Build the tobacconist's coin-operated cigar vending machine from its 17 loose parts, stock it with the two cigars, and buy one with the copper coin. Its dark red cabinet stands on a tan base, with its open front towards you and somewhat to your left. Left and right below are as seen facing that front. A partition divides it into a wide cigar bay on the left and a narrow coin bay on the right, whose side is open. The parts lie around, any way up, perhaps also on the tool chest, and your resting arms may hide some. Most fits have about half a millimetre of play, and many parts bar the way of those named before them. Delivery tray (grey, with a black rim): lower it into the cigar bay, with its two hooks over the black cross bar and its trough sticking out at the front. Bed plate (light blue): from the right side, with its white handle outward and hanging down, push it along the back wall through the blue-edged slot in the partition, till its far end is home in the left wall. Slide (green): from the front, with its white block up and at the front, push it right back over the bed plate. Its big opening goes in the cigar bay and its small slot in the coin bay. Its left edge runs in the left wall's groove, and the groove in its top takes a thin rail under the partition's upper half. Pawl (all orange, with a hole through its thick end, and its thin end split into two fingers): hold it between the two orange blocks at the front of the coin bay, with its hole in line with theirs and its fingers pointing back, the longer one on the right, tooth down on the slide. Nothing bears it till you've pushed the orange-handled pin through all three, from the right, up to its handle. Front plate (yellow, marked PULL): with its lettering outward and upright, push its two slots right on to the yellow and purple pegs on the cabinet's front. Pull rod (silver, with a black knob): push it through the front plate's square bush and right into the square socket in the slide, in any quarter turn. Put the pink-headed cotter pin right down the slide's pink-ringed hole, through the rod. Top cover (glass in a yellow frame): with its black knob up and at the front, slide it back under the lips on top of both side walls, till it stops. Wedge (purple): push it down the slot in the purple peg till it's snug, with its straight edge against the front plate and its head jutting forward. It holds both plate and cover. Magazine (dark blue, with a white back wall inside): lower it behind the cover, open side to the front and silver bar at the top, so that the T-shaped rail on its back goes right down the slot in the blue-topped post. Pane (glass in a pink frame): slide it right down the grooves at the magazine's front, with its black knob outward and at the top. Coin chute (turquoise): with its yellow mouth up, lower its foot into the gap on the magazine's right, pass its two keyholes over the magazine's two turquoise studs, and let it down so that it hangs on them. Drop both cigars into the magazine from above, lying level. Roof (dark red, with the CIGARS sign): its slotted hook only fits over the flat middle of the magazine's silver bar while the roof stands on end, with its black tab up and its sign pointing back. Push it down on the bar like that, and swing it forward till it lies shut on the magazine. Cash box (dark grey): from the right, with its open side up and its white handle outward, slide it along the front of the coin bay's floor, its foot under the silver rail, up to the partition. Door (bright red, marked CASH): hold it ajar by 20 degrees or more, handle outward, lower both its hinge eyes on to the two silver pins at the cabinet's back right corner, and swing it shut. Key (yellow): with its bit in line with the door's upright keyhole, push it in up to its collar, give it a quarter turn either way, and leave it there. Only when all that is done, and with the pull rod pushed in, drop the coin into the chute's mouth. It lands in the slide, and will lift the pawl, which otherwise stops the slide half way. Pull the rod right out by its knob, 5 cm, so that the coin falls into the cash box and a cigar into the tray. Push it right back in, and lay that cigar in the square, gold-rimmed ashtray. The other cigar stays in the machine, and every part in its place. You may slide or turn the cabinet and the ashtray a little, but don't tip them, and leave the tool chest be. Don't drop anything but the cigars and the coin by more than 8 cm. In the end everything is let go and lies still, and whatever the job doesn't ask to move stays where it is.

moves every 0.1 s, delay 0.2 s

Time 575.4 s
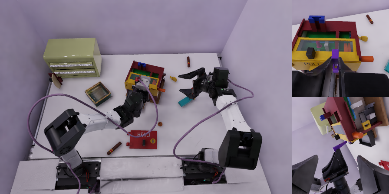C560 R552684379440548564518586453075 L510689381529509595596499471011

L500503500
L501503499
L502504498500500500490
L502505498
L501504499
L496503501
L493502502
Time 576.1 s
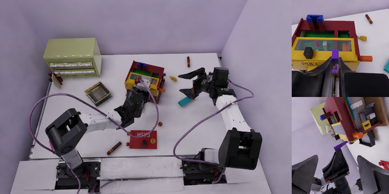C560 R552684379440548564518586453075 L511689380529509595596498471011

L491503502
L490503502
L490504502
L490504501
L491505501
